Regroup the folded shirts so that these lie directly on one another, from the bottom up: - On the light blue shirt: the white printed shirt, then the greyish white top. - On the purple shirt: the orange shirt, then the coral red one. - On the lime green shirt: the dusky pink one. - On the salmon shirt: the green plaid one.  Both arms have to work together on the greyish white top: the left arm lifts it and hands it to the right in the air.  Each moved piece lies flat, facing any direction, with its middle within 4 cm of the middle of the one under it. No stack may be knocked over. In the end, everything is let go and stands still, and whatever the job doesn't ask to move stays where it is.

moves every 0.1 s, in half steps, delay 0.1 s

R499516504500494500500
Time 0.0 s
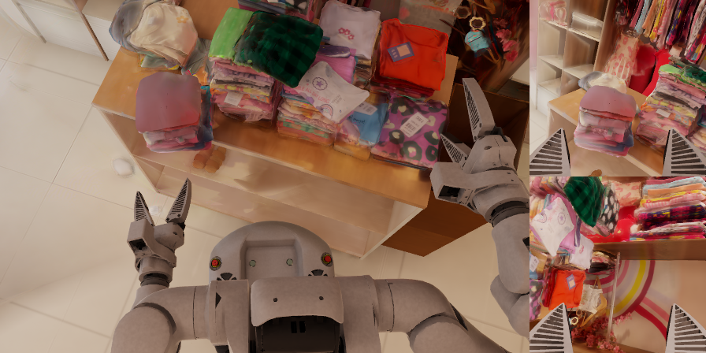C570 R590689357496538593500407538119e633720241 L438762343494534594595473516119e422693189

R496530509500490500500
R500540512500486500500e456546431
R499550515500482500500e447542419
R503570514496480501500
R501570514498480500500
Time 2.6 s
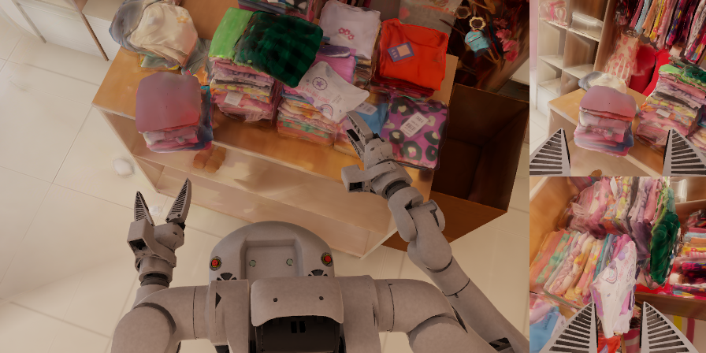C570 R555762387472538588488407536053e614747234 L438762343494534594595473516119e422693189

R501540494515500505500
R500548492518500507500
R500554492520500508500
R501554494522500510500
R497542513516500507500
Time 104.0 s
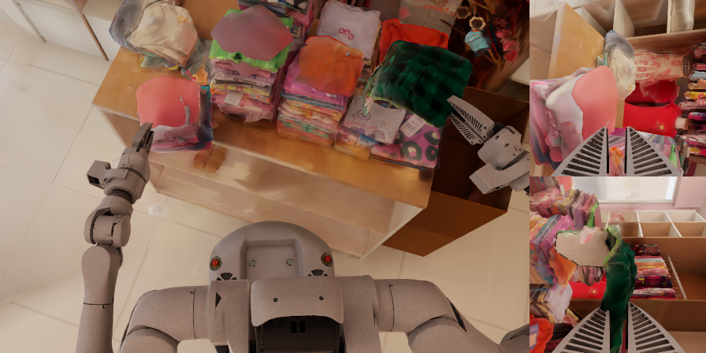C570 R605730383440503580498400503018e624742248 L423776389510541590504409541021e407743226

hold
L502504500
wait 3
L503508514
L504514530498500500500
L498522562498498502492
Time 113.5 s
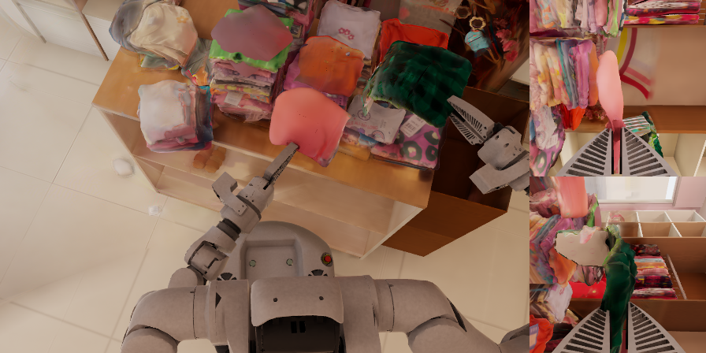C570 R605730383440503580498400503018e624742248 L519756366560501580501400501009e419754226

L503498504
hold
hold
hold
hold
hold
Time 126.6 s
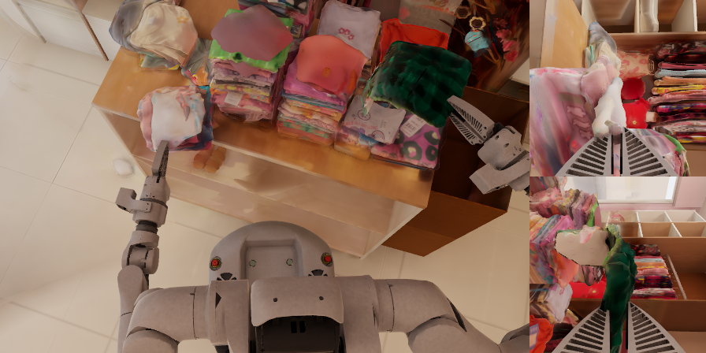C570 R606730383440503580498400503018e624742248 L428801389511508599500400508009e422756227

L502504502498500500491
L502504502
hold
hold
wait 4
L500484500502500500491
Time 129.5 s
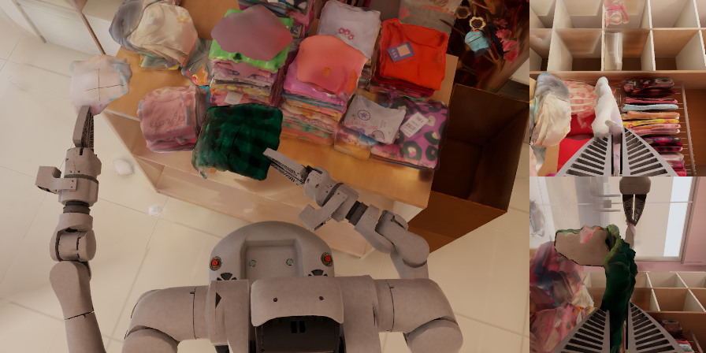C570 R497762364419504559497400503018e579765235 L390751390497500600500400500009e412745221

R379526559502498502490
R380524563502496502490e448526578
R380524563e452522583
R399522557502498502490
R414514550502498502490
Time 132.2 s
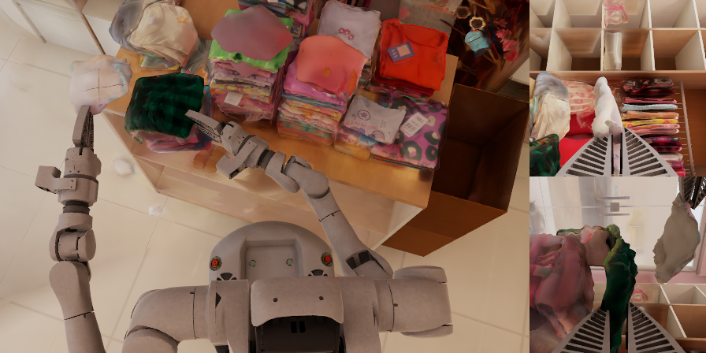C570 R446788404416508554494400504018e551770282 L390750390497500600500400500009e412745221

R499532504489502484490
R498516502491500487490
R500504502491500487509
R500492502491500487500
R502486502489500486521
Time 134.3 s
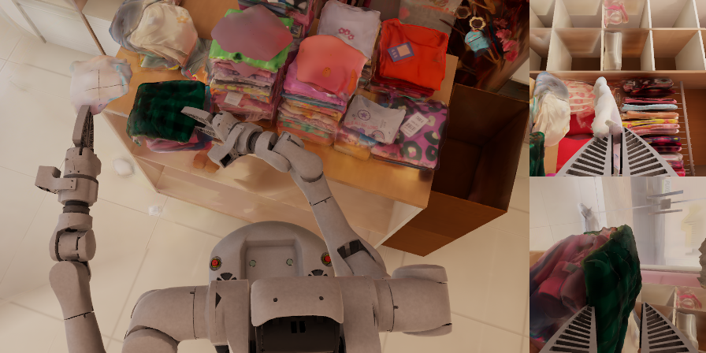C570 R445792404423541550466409522053e546767287 L390750390497500600500400500009e412745221

R523500485
R543498471
R557498458
R551476449502504502500 L512504498
R542454445502506502500 L525508493502502500491
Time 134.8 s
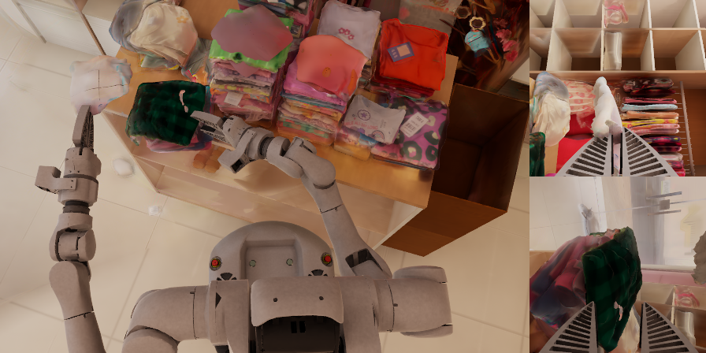C570 R454789399423540550466408522053e550770281 L390750390497500600500400500009e412745221

R541432441501506504500 L554516485502506500491
R543418440501506506500 L573524479502510500491
R541416439503506505506 L594530473502512502491
R540416437503508505506e516502436 L606534468504512501491
R536426444503508505500e516500446 L612534467504512499491
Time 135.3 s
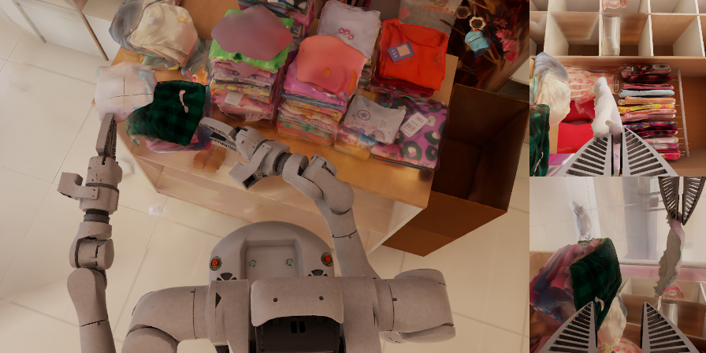C570 R463769384425536555471407521057e552771266 L407754386504497600500400497009e417746217

R529436449503504504500 L609534466504512499491
R521456463 L598530470502510500491
R516470476500502502500 L584528473502510500491
R510488488 L559518480502508500491
R505498495 L540516486
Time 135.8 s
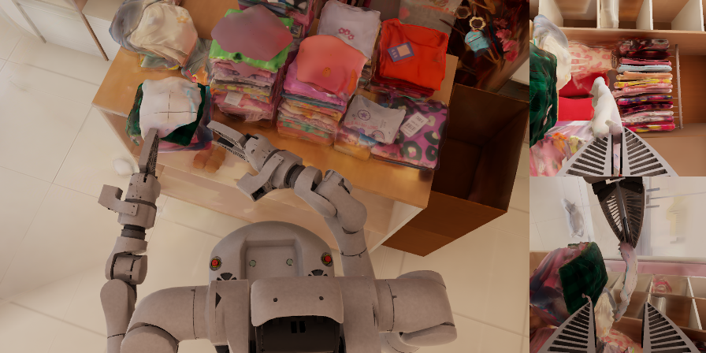C570 R469756375425532558474405520058e554771258 L432761378515493599498400493009e425746211

L521510494
L507502496
hold
hold
hold
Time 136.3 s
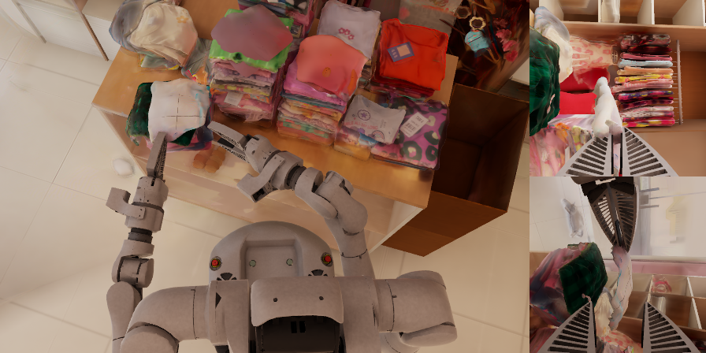C570 R469756375425533558474405520058e554771257 L435762378515493599498400493009e426746210

hold
hold
hold
hold
hold
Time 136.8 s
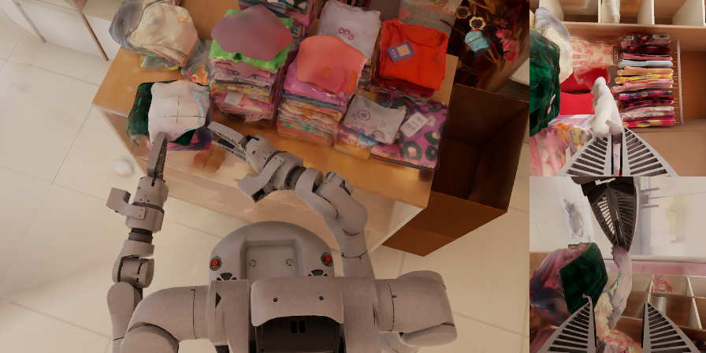C570 R469756375425533558474405520058e554771257 L435763377515493599498400493009e426746210

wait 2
R495508505505502505500
R489516508509502513500
R485532505511498514500
R485538505511498516500
R476540511511498516500
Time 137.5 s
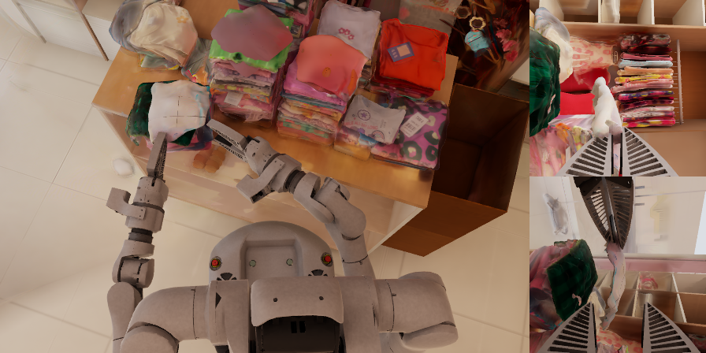C570 R467757377423521561484402513058e556771253 L435763377515493599498400493009e426746210

R469540517514498518500
R456528525509498513496
R446520527503498505500
R454498534503498504494
R461494530
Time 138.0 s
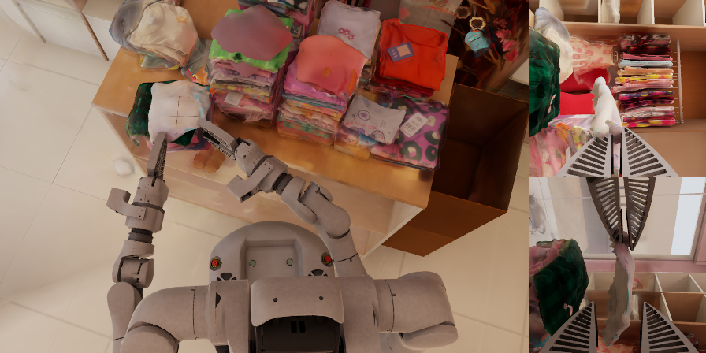C570 R459765383422508562494400506053e555771253 L435763377515493599498400493009e426746210

R477492517
R489492504
R494494499502500502460
R494492499502500500460
R493496497500500500471
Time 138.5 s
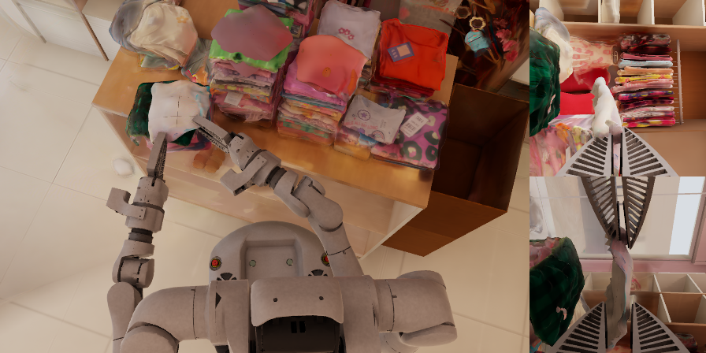C570 R455764387422507562494400505019e553771257 L435763377515493599498400493009e426746210

R495496497500498500492
R495498497500498502492
R495496497502498502492
R495498497
R498498498
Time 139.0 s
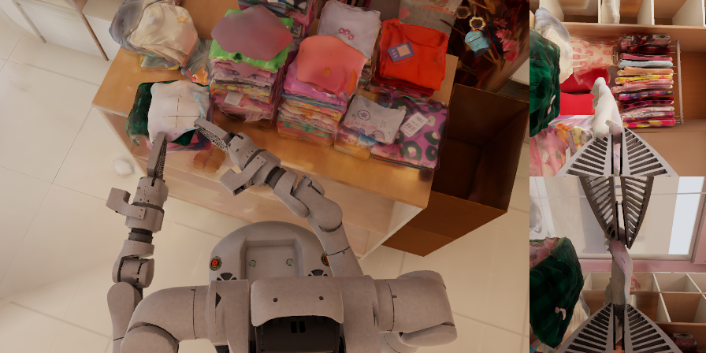C570 R455764387422507562495400505009e553771257 L435763377515493599498400493009e426746210

R498500498
hold
hold
hold
hold
L500500500500500500536
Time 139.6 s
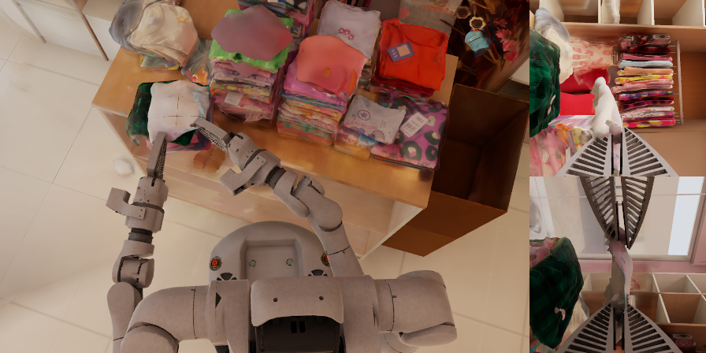C570 R455764387422507562495400504009e553771257 L435763377515493599498400493009e426746210

L500500500500500500536
L500500500500500500527
L500500500500500500505
hold
hold
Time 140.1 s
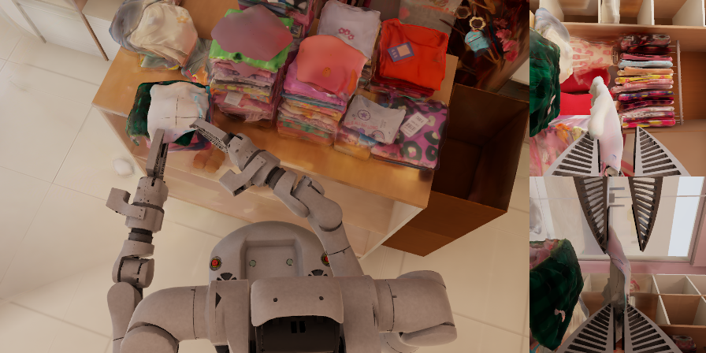C570 R455764386421507561495400504009e553771257 L435763377515493599498400493043e426746210

hold
L497500484
L496500468
L483502436496498501500
L476502411492498502500
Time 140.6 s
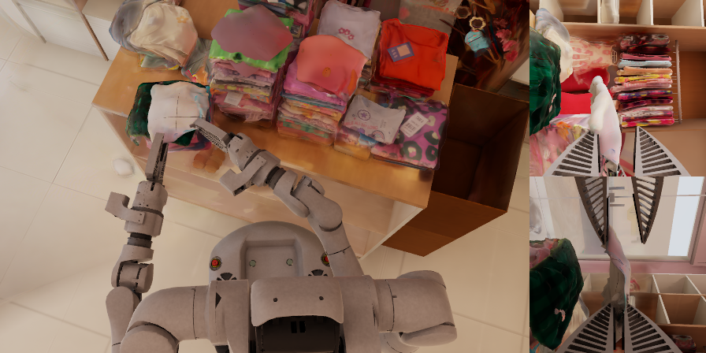C570 R455764386421507561495400504009e553771257 L434762373515493599499400493043e427743207

L455506411490488500500
L439506419492480500500
R513500493500502500492 L441504441494480499500
R526502489 L453504460496484499500
R554508477500506500492 L472500481498490500500
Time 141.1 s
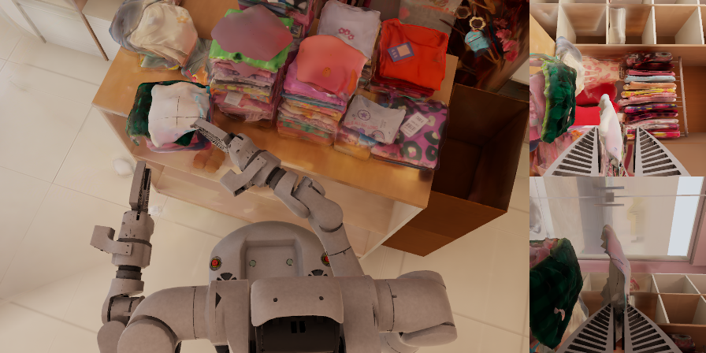C570 R456764386422506562495400504009e554771255 L424763355505499600500400499043e434728193

R574512465500506500492 L487500495
R600518449498508500492 L494500499
R616520440498510500492 L494500499
R625524430498510500493 L496500499
R628526425500508500492e585454397 L496500499
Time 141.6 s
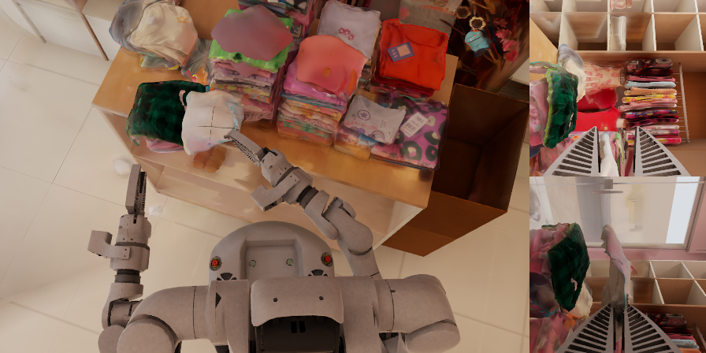C570 R481765377427505568496400503009e566768240 L422763354502500600500400500043e436726192

R630528425500508500492e586442399 L496500501
R630530425498510500492
R628530427496510501493
R626530428496508501493
R629532439498510500492
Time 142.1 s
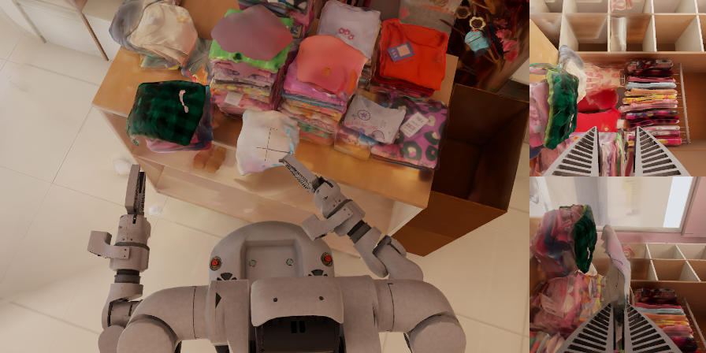C570 R516768362434502575498400500009e583754218 L422763353501500600500400500043e436726192

R632540449496510503492
R636544464496510503493e550452476
R634548477496510501492e551466492
R631552492498510498492
R629552502498510500493
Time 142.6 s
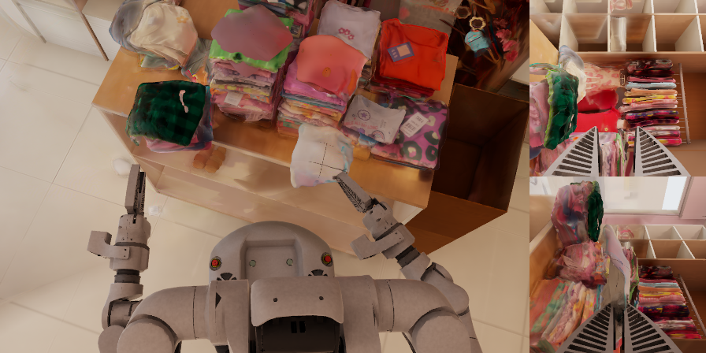C570 R551777355442501581499400500009e594743211 L422763354501500600500400500043e436726192

R628550519498510500493
R627548531500508500493
R624546536502508500492
R622544541502508500492
R603538536500508500493
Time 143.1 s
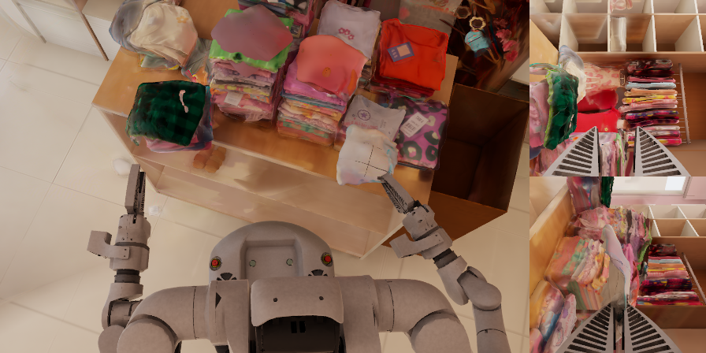C570 R583789360449500586500400500009e603747221 L422763354501500600500400500043e436726192

R586534532500506500492
R557524519
R540514514500502500493
R516508507
R502504502
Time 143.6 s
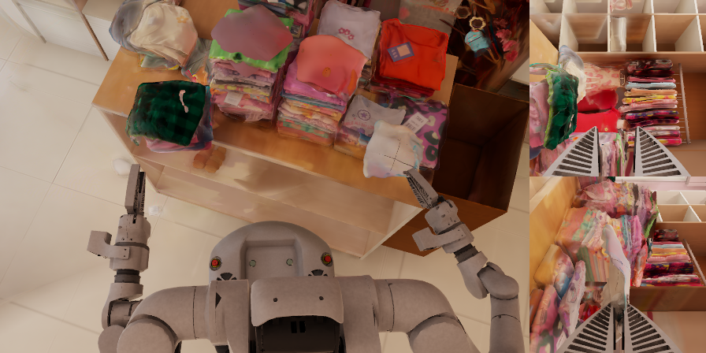C570 R600796366453500588500400500009e608751232 L422763354501500600500400500043e436726192

hold
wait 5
R497504517
R495506534
R493512569500500498493
R493516595
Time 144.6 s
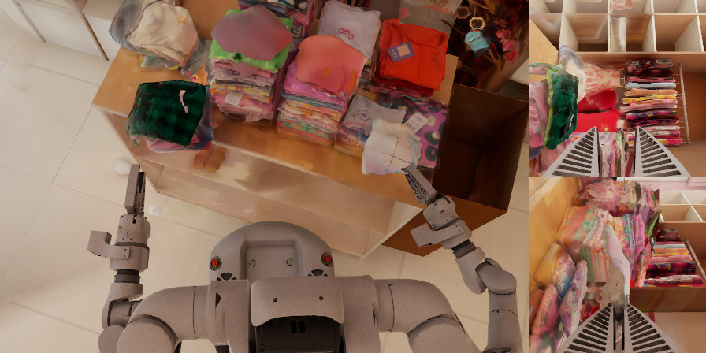C570 R599798370453501588500400501009e608753237 L422763354501500600500400500043e436726192

R490514622500502498493
R489514639
R492516624497502496493
R494524603495502495493
R493536567491500494493
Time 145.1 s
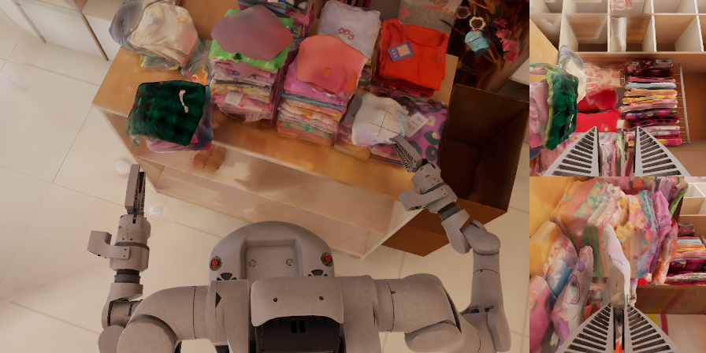C570 R595806397453506588498400505009e606761258 L422763354501500600500400500043e436726192

R495542544486500491493
R496536521484500489492
R500522508484502491493
R502504502484502493514
R501498496484500493506
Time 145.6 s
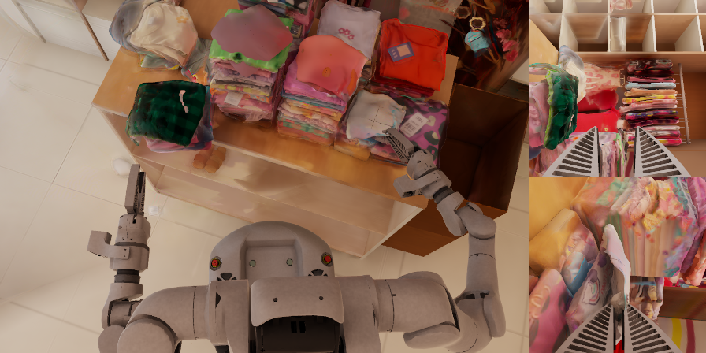C570 R594814405454521586490402518009e606762264 L422763354501500600500400500043e436726192

R501492496482500491521
R501490496480500490516
R501492496482500489523
R502492498486500491515
R502496498493500493507
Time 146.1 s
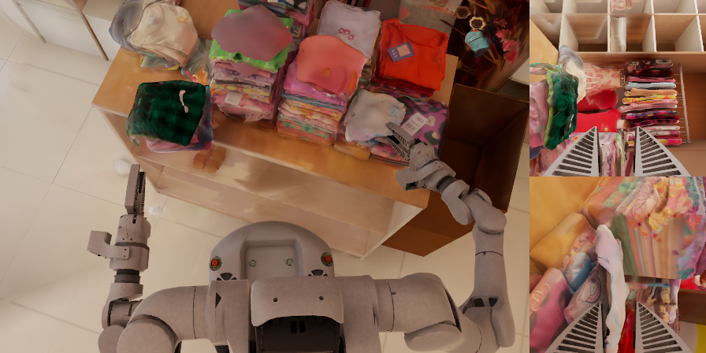C570 R594812405456538581482407534040e609760261 L422763354501500600500400500043e436726192

hold
R504502497
R506500499
R506500499
hold
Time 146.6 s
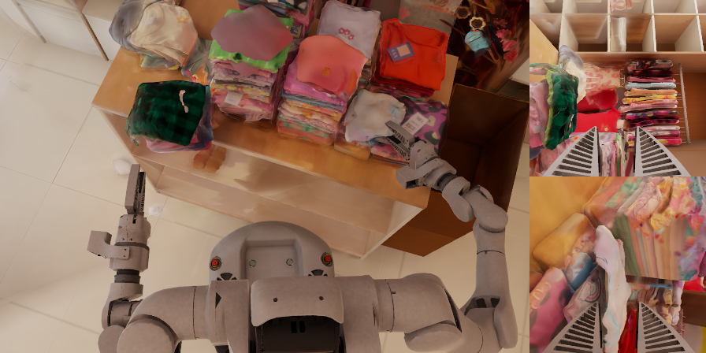C570 R594812405457541581480409535043e609759260 L422763354501500600500400500043e436726192

hold
hold
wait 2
R506500489
R511500475
R521498453
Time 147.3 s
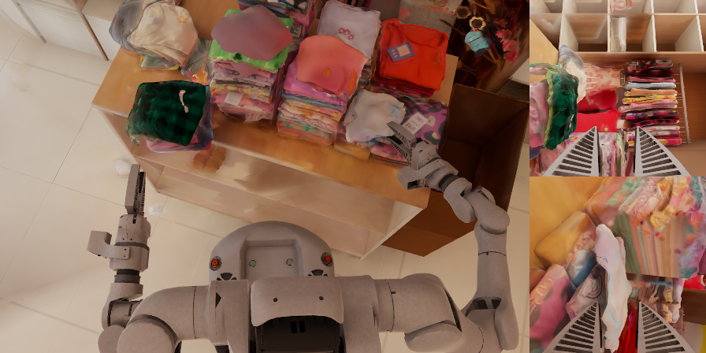C570 R596812403458541581480409536043e610758258 L422763354501500600500400500043e436726192

R526494436
R527472429
R523450432496498501500
R518448437
R513452442494498499500
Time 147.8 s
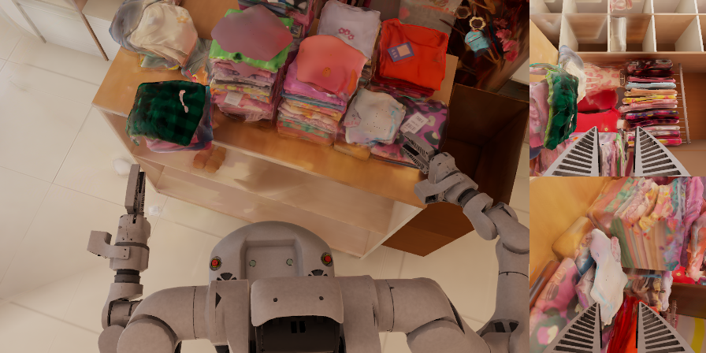C570 R604802390458540581481408535043e614753247 L422763354501500600500400500043e436726192

R507466456
R503480467
R500494482
R496502491
R495502497
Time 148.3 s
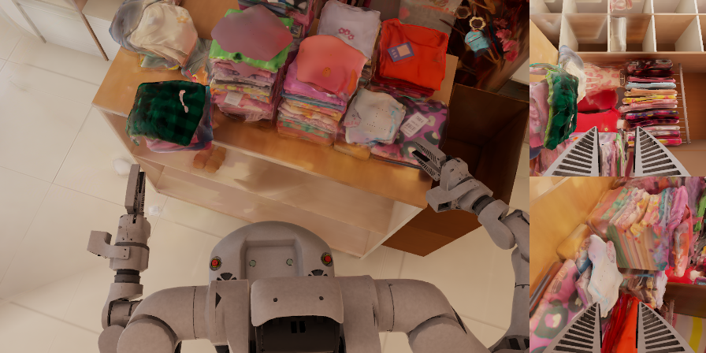C570 R606794383458542580480409537043e616748240 L422763354501500600500400500043e436726192

R497502496
hold
hold
hold
hold
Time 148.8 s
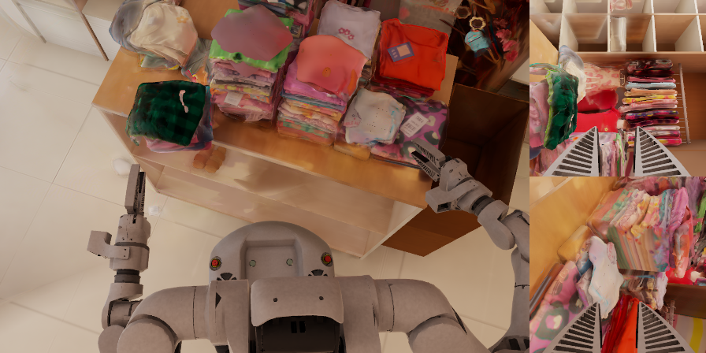C570 R606794383457542580480409537043e616748240 L422763354501500600500400500043e436726192

hold
hold
hold
hold
hold
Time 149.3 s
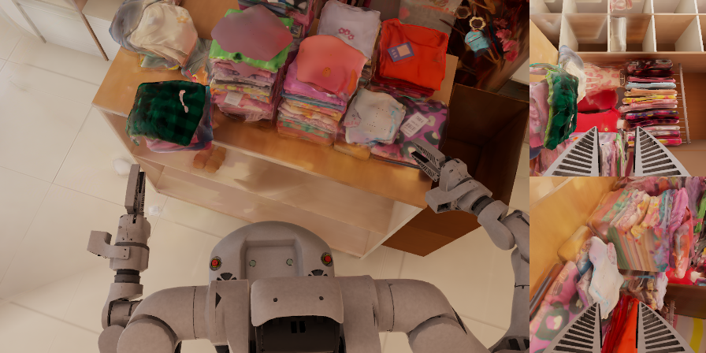C570 R606794382457542580481409537043e616748240 L422763354501500600500400500043e436726192

hold
hold
hold
hold
hold
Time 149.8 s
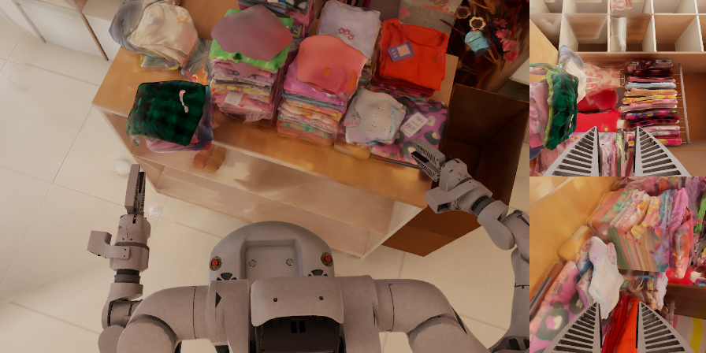C570 R606794382457542580481409537043e616748240 L422763354501500600500400500043e436726192

done
